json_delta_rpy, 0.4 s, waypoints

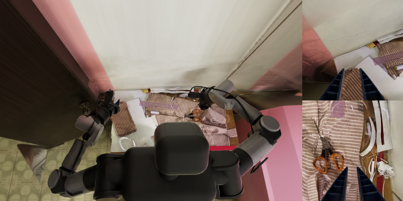R 405 -247 107, 12 18 -98, 98 -16 9, 18. L 404 266 191, 73 -29 -62, -37 -93 0, 29. Camera 10 47 1307, 33 1 -94, -2 -100 -2

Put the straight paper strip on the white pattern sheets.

{"right": {"position": {"x": 59.9, "y": -104.6, "z": -53.7}, "rotation": {"roll": -7.8, "pitch": -0.8, "yaw": -3.1}}, "left": {"grip": 0.30}}
